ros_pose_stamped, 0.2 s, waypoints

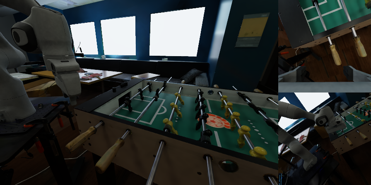R 398 -210 232, -1 -1 -100, 62 -79 0, 78. Camera 621 -629 407, 11 93 -36, 99 -11 0
pose: {position: {x: 0.3976, y: -0.2099, z: 0.2324}, orientation: {x: 0.945, y: 0.326, z: -0.007, w: 0.002}}
gripper: {position: 0.0780}

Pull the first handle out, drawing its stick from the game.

pose: {position: {x: 0.4075, y: -0.2341, z: 0.2087}, orientation: {x: 0.929, y: 0.371, z: -0.003, w: 0.000}}
